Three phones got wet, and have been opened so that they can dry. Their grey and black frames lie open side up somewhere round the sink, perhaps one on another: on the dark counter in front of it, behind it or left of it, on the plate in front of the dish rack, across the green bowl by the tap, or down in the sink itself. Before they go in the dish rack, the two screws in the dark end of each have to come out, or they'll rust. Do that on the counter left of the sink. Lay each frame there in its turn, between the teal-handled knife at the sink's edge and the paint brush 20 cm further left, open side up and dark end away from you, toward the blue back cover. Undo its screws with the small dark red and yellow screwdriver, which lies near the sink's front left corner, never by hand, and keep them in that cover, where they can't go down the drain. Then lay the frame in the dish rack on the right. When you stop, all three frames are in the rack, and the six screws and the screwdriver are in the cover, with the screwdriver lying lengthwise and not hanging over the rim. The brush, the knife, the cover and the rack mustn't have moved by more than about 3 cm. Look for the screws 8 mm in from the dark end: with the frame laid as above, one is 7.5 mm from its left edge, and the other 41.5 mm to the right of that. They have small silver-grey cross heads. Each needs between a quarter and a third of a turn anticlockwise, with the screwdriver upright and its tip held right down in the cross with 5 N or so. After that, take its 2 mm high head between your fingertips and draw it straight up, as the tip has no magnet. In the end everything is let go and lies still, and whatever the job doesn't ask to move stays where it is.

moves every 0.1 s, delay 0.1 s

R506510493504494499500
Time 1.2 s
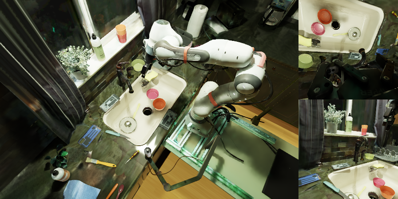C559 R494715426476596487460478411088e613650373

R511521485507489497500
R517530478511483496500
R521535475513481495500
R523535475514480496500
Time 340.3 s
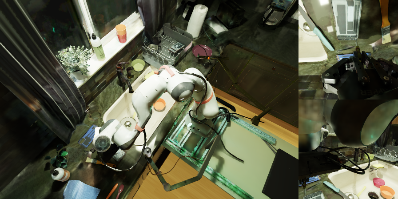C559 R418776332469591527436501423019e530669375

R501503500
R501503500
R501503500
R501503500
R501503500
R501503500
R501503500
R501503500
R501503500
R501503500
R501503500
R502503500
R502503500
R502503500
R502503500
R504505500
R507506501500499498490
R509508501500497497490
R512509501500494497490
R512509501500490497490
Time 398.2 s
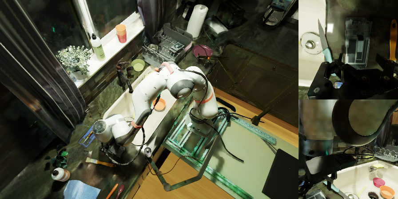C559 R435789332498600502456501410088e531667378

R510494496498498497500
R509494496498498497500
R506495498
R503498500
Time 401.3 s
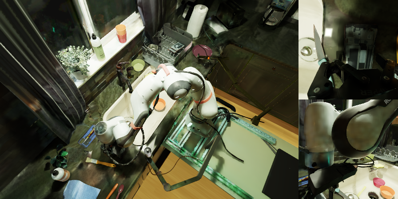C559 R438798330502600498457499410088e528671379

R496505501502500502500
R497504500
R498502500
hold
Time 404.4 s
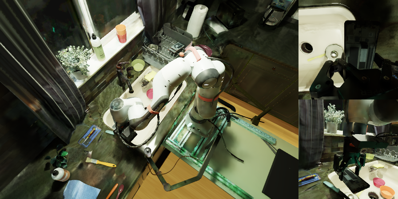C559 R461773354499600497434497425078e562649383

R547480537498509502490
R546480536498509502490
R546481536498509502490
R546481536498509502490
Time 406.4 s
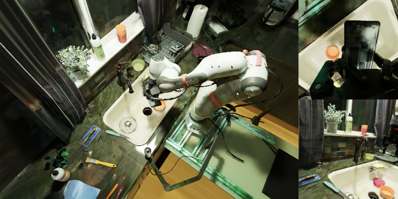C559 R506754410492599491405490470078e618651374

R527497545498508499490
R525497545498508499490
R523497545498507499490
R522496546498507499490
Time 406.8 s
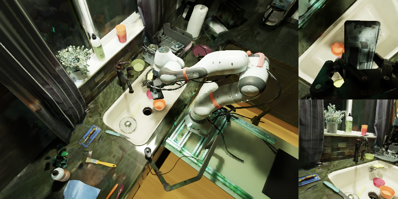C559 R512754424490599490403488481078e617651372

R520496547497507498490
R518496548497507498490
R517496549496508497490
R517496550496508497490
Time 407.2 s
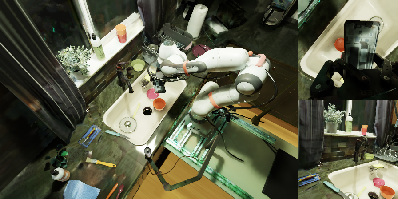C559 R517753437488599490401487491078e615650373

R517496550496507497490
R517497550497507497490
R517497550496507497490
R517497549496507497490
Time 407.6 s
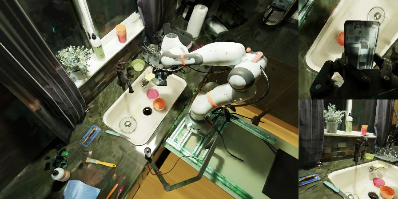C559 R522752451487599489401487502078e609648376

R517497550496507497490
R518497551496507497490
R517497550496507497490
R517497550496507497490
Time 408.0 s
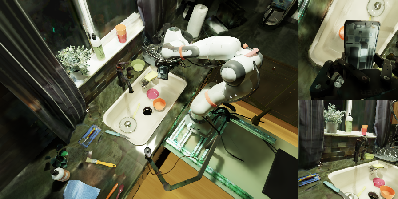C559 R526752465487598488401488512078e602646382

R516496550496507498490
R516496549495507498490
R515496549495507499490
R514496548494507499490
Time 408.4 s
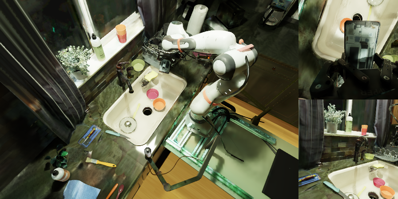C559 R532751480488599488403491522078e596645389

R511497547494508500490
R510497548494508500490
R510497548494508501490
R510497548494507501490
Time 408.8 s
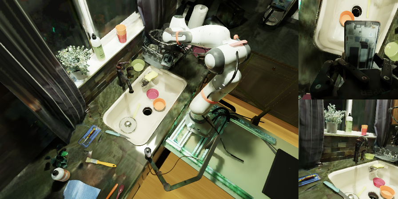C559 R537751494488598487406493532078e589645397

R510496549494507501490
R510496550494508501490
R509496550494508501490
R509497550494507501490
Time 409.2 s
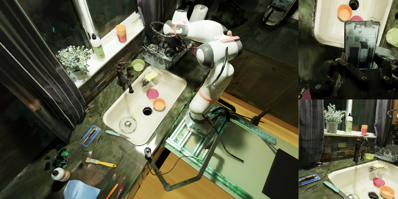C559 R541750507487598486409494542078e582647407

R509497550494507501490
R509497550495507501490
R509498551495507502490
R509498551495507502490
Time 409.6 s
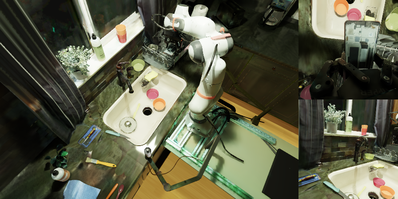C559 R546749521487598484414497551078e575651417

R508498548495507502490
R504498537495505502490
R502498532496504502490
R500498528496503502490
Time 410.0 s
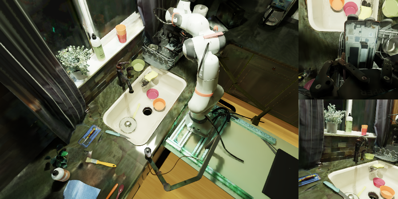C559 R550749533486598483418498557078e571657427

R500497525496503502490
R500497522496504502490
R500497519496504503490
R499497516497503503490
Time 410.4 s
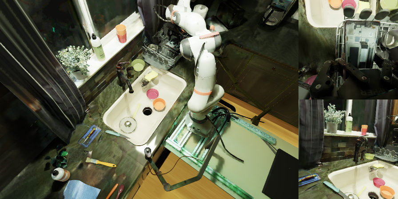C559 R551749539487598482420500560078e569661433

R498497513497502503490
R498497511497502503490
R497497511497503503490
R498497510497503503490
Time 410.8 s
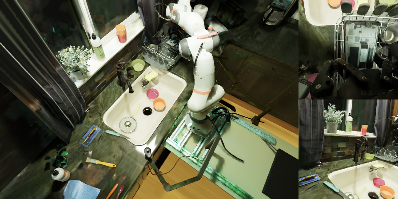C559 R552749543487597482421501561078e568664436

R497498507497502504490
R496498504497501504490
R495498502497501504490
R495497501498500504490
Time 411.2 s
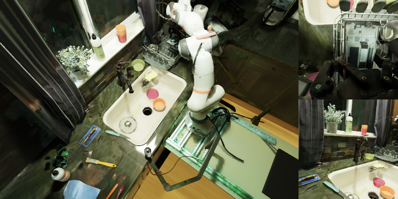C559 R553749544487597482422501562078e568665438

R495497500498500504490
R495497500498500504490
R496498500498500503490
R498499501
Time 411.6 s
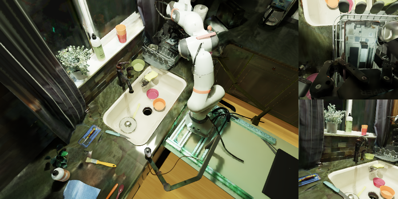C559 R552748544485597480422500563078e568666439

hold
hold
hold
hold
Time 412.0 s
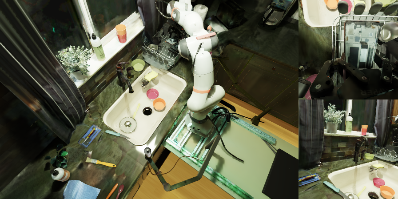C559 R551748545484597480422500563078e568667440

hold
hold
hold
R507508508
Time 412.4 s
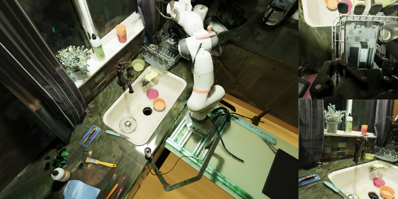C559 R551748545484597480422500562078e568667440

R514515516
R520523525
R523528530
R523530533
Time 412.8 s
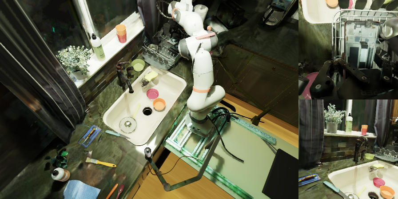C559 R556753549483597480422500562078e570671444

R521530533
R518532531
R516533529
R512535524
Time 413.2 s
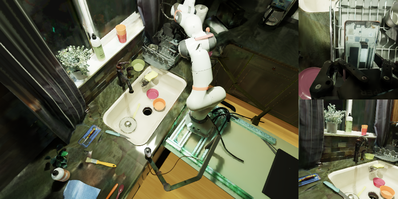C559 R563762557483596479422500563078e572680452

R508534519
R504529515
R502524513
R501519512
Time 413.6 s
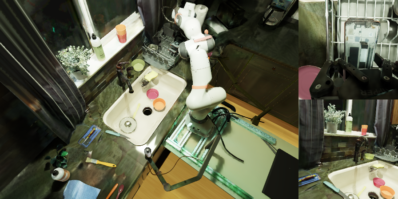C559 R566772560483596478422501562078e573687457

R501516511
R501514511
R501512510503501500490
R500509509503501500490
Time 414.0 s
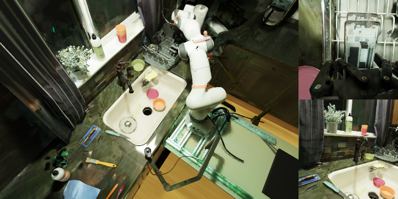C559 R566776561483596477422501562078e573690458

R500508509503500500490
R500509508
R499508508
R499508507
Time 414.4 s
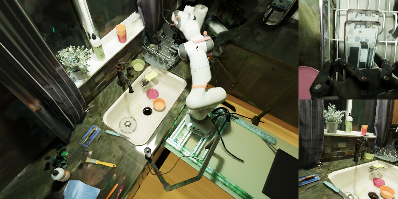C559 R566778562483596478421501562078e573691459

R499507506
R499507506
R499507505
R499506505
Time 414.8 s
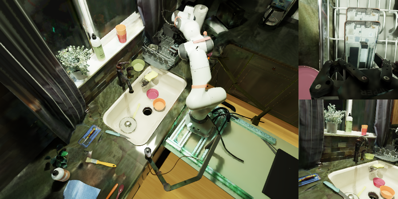C559 R566778562483596478421500562078e573691459

R499506505
R499506505502501499514
R499506504502501499510
R500505502501501499510
R500503500500501500505
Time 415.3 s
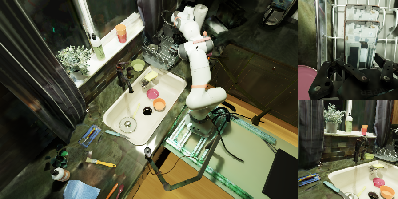C559 R566780563483596480421500562088e573691459

hold
R500496499
R500495499
R500495499
R500495499
R500496499
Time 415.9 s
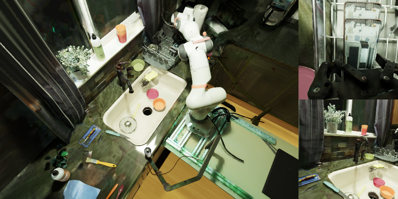C559 R566781564483596480422500562088e573692459

R500496499
R501498498
R501499498
R501500498
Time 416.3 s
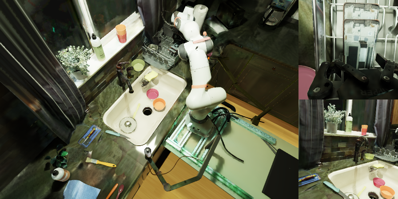C559 R566780564483597480422499562088e573692459

R501501497
R501501497
R501501497
R500501497
R500500498
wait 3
R495476493
R490453487
R485433481
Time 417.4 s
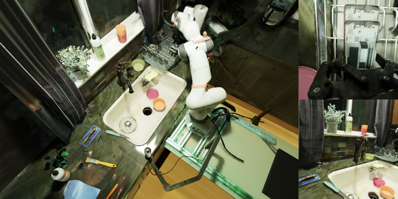C559 R565777563482596479422499563088e573689458

R483421477
R486429476
R491443478500499497500
R496464483500499496500
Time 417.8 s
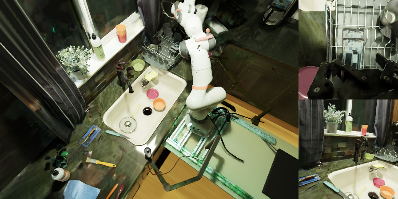C559 R559753557480596480422497563088e573680452

R500480488500500496500
R502494493500500496500
R504501496500500496500
R505504498500499496500
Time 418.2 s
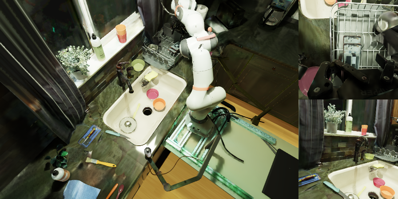C559 R558747555480596480422497563088e572675449

R505503499500499496500
R504502500500499496500
R504501500500499496500
R503501501
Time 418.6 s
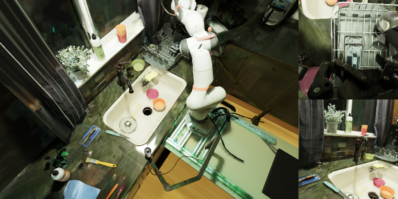C559 R559748554482596479422499562088e572675449

hold
hold
hold
R500500502
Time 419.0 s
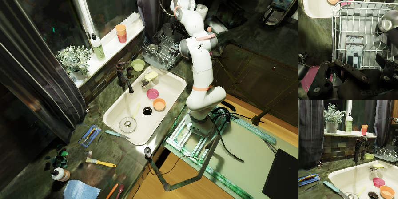C559 R559748554484596479422500562088e572675449

R500500502
hold
hold
hold
R499500502
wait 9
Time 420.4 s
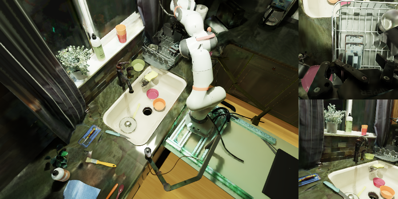C559 R559748555484597479422500562088e572676449

hold
hold
hold
hold
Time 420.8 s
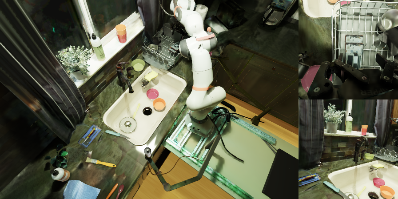C559 R559749555484597479422501562088e572676449

done
